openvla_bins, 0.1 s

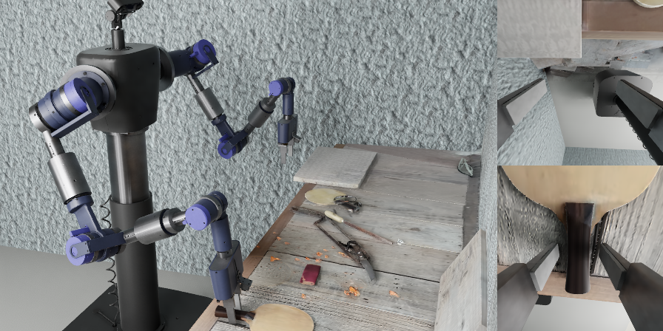R -36 381 1469, 14 94 31, -22 34 -92, 51. L 161 -36 2363, 1 93 36, -35 34 -88, 89. Camera 881, 0 -94 -34

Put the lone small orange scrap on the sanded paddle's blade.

128 123 127 128 128 128 143 128 128 128 128 128 128 253
